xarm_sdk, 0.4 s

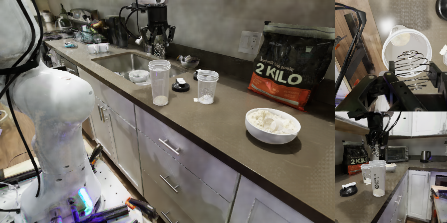R 458 173 233, 0 -1 -100, 96 -28 0, 51. Camera -46 -477 432, 56 66 -51, 76 -65 -1
arm.set_servo_cartesian([457.8, 172.7, 233.4, 180.0, 0.4, 73.9])
arm.set_gripper_position(492)

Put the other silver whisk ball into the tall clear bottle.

arm.set_servo_cartesian([459.6, 174.1, 199.6, 179.9, 0.3, 74.1])
arm.set_gripper_position(102)
